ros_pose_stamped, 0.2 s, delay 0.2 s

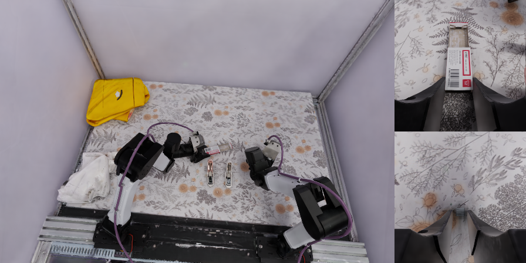R 330 -237 19, 68 -33 -66, -43 -90 1, 23. L 378 3 18, 33 -92 -22, -94 -34 -1, 37. Camera -106 25 987, 52 3 -86, 8 -100 2
right_pose: {position: {x: 0.3298, y: -0.2370, z: 0.0193}, orientation: {x: 0.888, y: -0.200, z: 0.404, w: 0.094}}
right_gripper: {position: 0.0232}
left_pose: {position: {x: 0.3783, y: 0.0028, z: 0.0178}, orientation: {x: 0.636, y: -0.453, z: 0.513, w: 0.357}}
left_gripper: {position: 0.0370}

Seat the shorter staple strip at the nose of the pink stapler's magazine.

right_pose: {position: {x: 0.3300, y: -0.2365, z: 0.0193}, orientation: {x: 0.888, y: -0.200, z: 0.404, w: 0.093}}
right_gripper: {position: 0.0186}
left_gripper: {position: 0.0346}
